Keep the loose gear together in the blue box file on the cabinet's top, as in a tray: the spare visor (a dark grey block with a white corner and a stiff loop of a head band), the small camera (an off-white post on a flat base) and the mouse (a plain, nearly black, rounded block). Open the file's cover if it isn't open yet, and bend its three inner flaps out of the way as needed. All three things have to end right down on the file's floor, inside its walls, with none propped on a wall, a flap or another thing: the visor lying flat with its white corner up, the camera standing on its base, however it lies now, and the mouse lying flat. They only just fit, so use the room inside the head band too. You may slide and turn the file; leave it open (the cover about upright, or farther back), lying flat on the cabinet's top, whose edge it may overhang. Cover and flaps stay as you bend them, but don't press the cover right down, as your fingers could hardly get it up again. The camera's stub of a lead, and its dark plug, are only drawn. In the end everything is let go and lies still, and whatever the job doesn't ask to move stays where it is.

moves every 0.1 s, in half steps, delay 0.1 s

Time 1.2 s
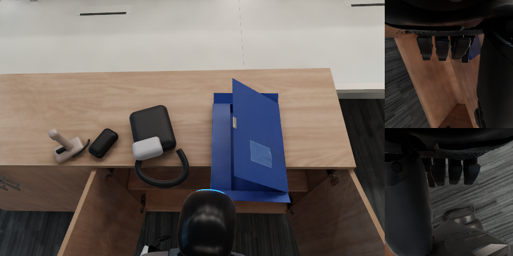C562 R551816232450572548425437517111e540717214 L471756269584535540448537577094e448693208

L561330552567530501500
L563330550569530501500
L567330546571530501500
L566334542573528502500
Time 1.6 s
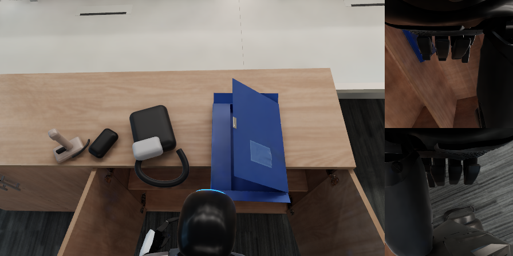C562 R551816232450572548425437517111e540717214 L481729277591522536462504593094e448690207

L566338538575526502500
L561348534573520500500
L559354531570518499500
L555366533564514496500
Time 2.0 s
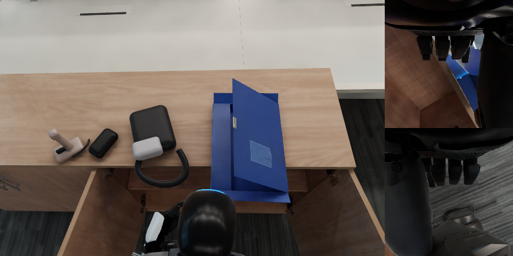C562 R551816232450572548425437517111e540717214 L490708282595511530474470592094e448694208

L551374536559510492500
L546390540547508488500
L542404543536508485500
L536420546524510485500
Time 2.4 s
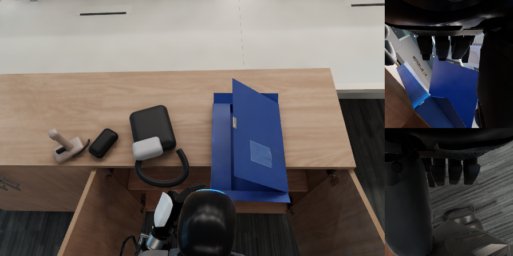C562 R551816232450572548425437517111e540717214 L499688291597496525478440577094e449710218

L535430548517510488500
L535444552507510489500
L538452556501512490500
L538470545493514495500
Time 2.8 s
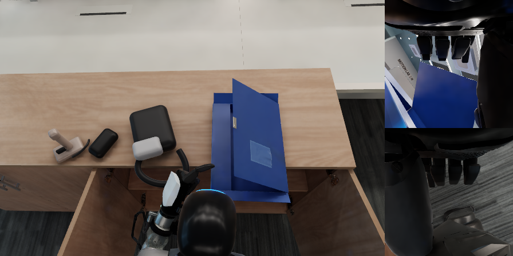C562 R551816232450572548425437517111e540717214 L506679302598490519479437575094e451722235

L535482536490514499500
L525492521490510501500
L519490508496508501500e518508530
L512488496500506500500e516506514
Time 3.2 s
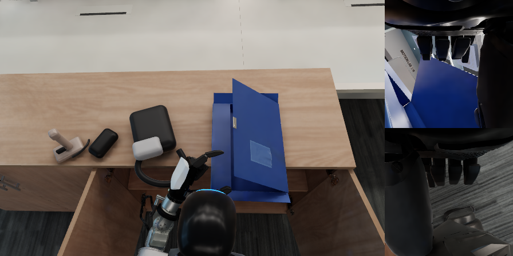C562 R551816232450572548425437517111e540717214 L511680308599492514484444581094e453726245

L505482491504504499500
L503480490508502499500
L501476490510502497500
L500472488510502497500
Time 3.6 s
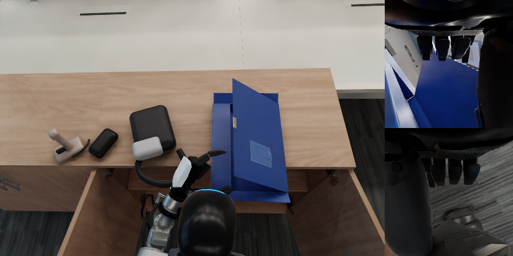C562 R551816232450572548425437517111e540717214 L511681309599493513486446583094e454726246

L500474488510502497500
L501480490508500497500
L499488492
L499490496
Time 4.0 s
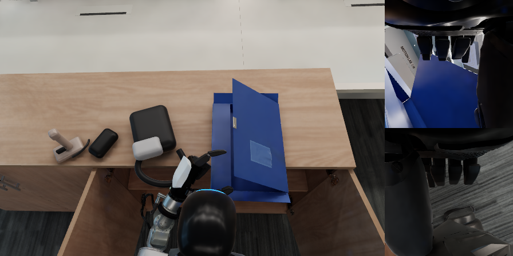C562 R551816232450572548425437517111e540717214 L511679308599492512485443581094e454727247

L499494496
hold
hold
hold
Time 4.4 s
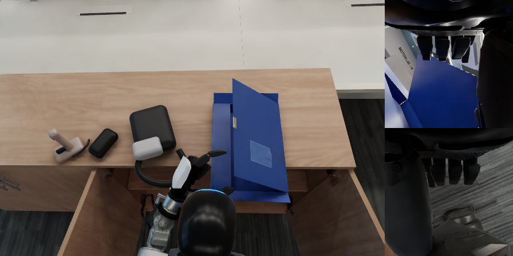C562 R551816232450572548425437517111e540717214 L511678307599491512485442580094e455727247

hold
L508506503498504502500
L517510506497508504500
L525528505491514509500
L529546504485518510500
L538546499485520510500
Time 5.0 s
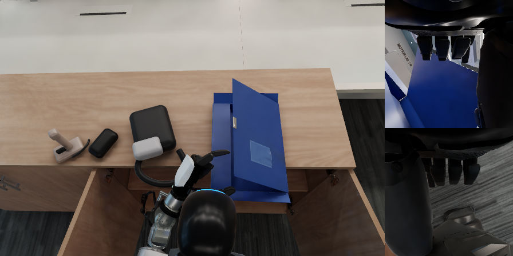C562 R551816232450572548425437517111e540717214 L514681308600495507492444583094e455727250

L548538496489522510500
L548496498501522506500
L543464504506522503500
L551448505510524503500
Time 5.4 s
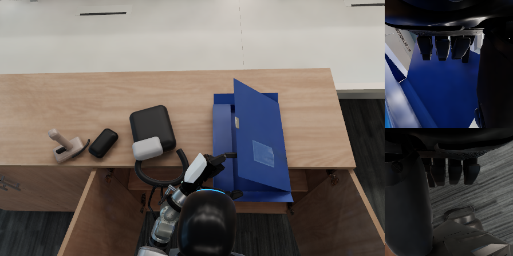C562 R551816232450572548425437517111e540717214 L522680307600498494504444583094e456726258

L561448504508526503500
L577466506503526510500
L588482507500526514500
L592494506497524521500
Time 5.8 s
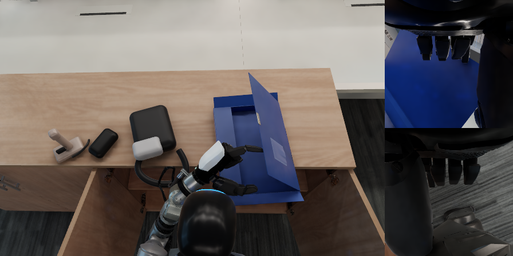C562 R551816232450572548425437517111e540717214 L535671307597503478520439576094e463722274

L594498508495520523500
L594508508494516527500
L594518512492514531500
L590530512493512535500
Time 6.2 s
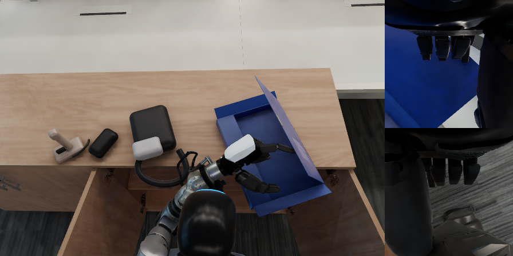C562 R551816232450572548425437517111e540717214 L551671306592517465538444573094e472714286

L588538512491510538500
L580552514491508540500
L575560514491506541500
L561570516492504545500
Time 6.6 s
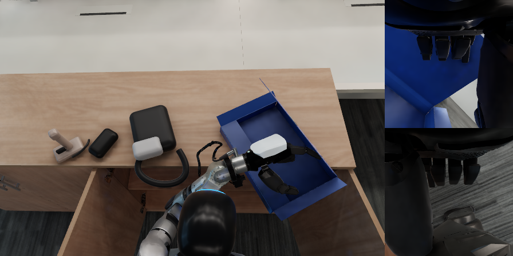C562 R551816232450572548425437517111e540717214 L566679306582536457556457571094e480704292

L548576516492504547500
L533572518494502543500
L525562519493500537500
L514536516495498525500
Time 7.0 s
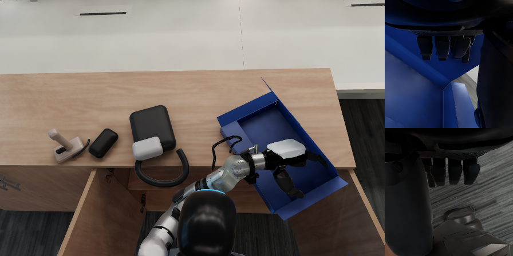C562 R551816232450572548425437517111e540717214 L573691306570554453567475570094e485697294

L510518515498496516500
L504500512499498506500
L502490512
L499484510
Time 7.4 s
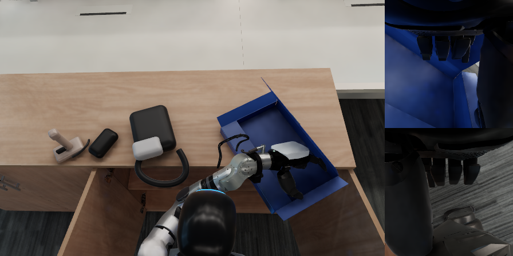C562 R551816232450572548425437517111e540717214 L575697307563560451569484570094e487694294

L499480508
L501480508
L499480508
L499484508
